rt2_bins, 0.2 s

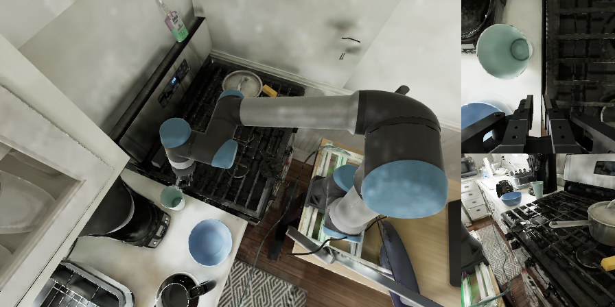R 535 224 211, 0 12 -99, 0 -99 -12, 12. Camera 297 397 967, 16 -39 -90, -92 -39 0

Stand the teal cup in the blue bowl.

0 128 128 128 128 128 128 105
